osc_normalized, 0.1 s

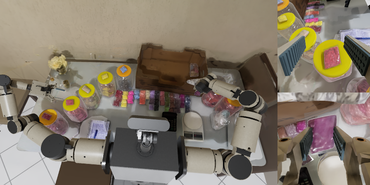R 534 -392 195, 28 -9 -96, -34 -94 -2, 31. L 352 544 315, 16 -77 -61, -98 -5 -19, 57. Camera -172 32 1280, 52 2 -86, 8 -100 2

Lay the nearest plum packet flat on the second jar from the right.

[-0.002, 0.004, -0.007, 0.000, 0.000, 0.000, 1.00, 0.000, 0.000, 0.000, 0.000, 0.000, 0.000, -0.52]
